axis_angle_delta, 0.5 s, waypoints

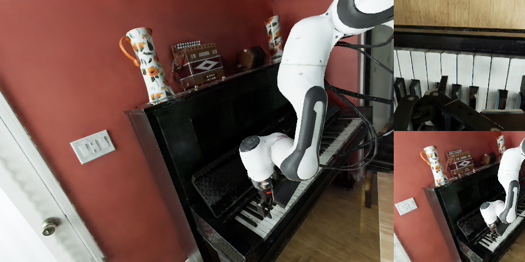R 425 132 30, -2 -23 -97, 15 96 -23, 89. Camera 159 628 601, 74 -61 -29, -67 -69 -28

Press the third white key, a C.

position: 0.0 1.8 -3.1; rotation: -0.29 0.82 -0.49 1.8
